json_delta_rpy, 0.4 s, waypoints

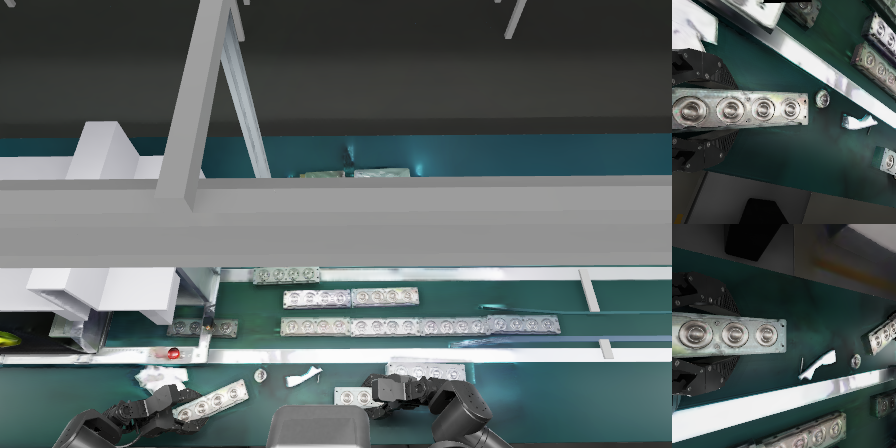R 207 -114 19, 0 55 -83, 100 0 0, 54. L 180 339 18, 20 -46 -87, -92 -40 0, 54. Camera 54 -39 1281, 48 1 -88, 0 -100 -1

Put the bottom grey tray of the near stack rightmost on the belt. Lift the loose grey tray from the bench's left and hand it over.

{"right": {"rotation": {"roll": 0.0, "pitch": -0.2, "yaw": 0.0}, "grip": 0.12}, "left": {"position": {"x": 0.4, "y": -0.9, "z": 2.0}, "rotation": {"roll": 0.0, "pitch": -0.1, "yaw": 0.0}, "grip": 0.12}}
